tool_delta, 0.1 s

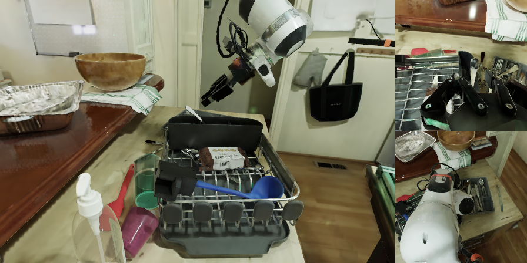R 32 232 680, -74 68 2, 3 0 100, 42. Camera 454, 2 45 89, 100 -4 0

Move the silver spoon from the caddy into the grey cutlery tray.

R503503503499501500501
